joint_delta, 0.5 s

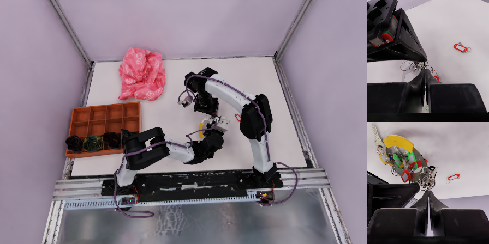R joints 39 121 109 -88 5 -31, 285 -120 116, -8 -17 -98, 94 -34 -2, 3. L joints -75 114 57 44 -52 -1, 254 -120 105, 92 -37 -15, -39 -91 -16, 2. Camera -177 47 947, 47 -2 -89, -5 -100 0

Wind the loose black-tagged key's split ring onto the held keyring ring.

R499478482513494498497 L498515514493459543498
